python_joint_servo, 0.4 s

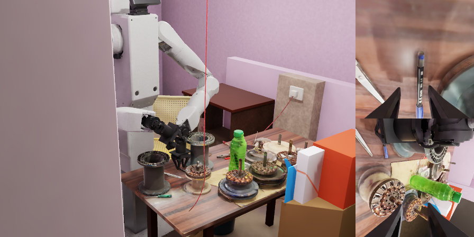R joints -26 -52 55 111 46 37 31, 439 -49 244, 5 76 -65, 5 65 76, 35. L joints 27 39 -78 -102 -64 -25 70, 334 59 28, 1 -1 -100, 6 100 -1, 39. Camera 1662 -1196 970, -69 64 -34, 68 73 0
right.servo_j([-0.451, -0.916, 0.967, 1.929, 0.798, 0.646, 0.535])
right.gripper.move(0.035)
left.servo_j([0.465, 0.677, -1.354, -1.776, -1.110, -0.436, 1.214])
left.gripper.move(0.039)

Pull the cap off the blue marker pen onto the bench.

right.gripper.move(0.036)
left.servo_j([0.463, 0.675, -1.356, -1.753, -1.119, -0.441, 1.195])
left.gripper.move(0.040)
